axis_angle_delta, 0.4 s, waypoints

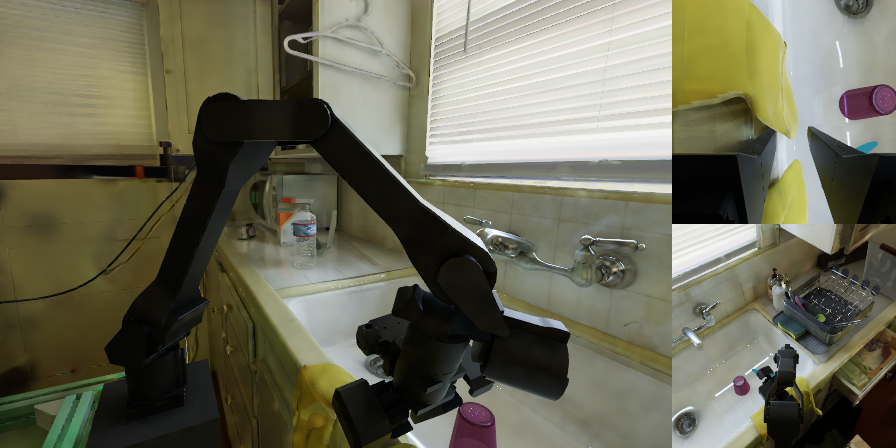R 275 -176 -5, 12 38 -92, 99 -4 11, 29. Camera 35 -457 310, 44 88 -18, 89 -45 1

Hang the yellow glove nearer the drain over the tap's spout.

position: 0.0 0.0 0.0; rotation: -0.52 -0.84 -0.15 0.1; gripper: 2.8
